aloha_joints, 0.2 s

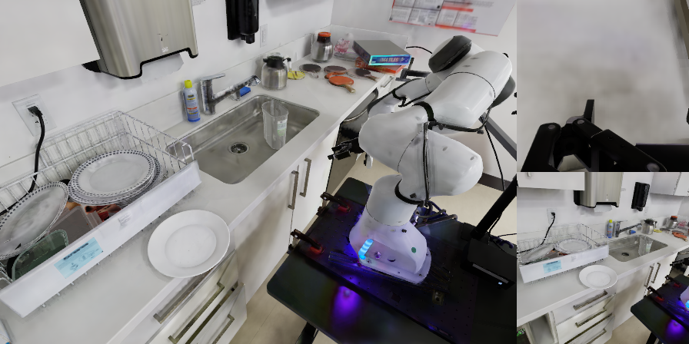R joints -106 62 35 -110 47 143 -137, 336 -464 -97, 80 26 -55, -21 97 15, 88. Camera -15 604 686, 45 -62 -64, -81 -59 0
[-1.852, 1.079, 0.606, -1.923, 0.819, 2.495, -2.387, 1.00]

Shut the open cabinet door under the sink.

[-1.853, 1.091, 0.608, -1.912, 0.819, 2.493, -2.391, 1.00]
